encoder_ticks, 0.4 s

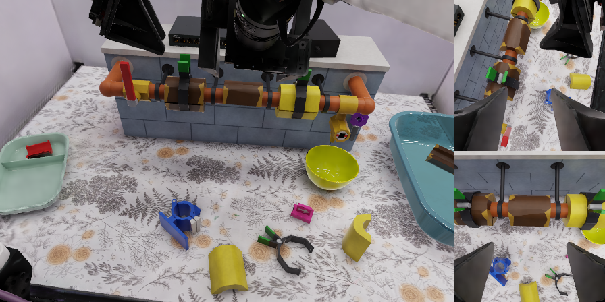R joints 56 102 111 -58 37 39, 312 8 289, 79 8 -61, 7 -100 -4, 92. L joints -7 89 102 -68 56 45, 312 143 329, 22 -86 -46, -95 -29 9, 55. Camera -113 2 519, 72 5 -69, 11 -99 4
2685,3214,3308,1382,2469,2494,92,1971,3064,3207,1271,2684,2564,55

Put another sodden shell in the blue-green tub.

2656,3292,3339,1415,2475,2470,93,1959,3302,3516,1044,2699,2792,56
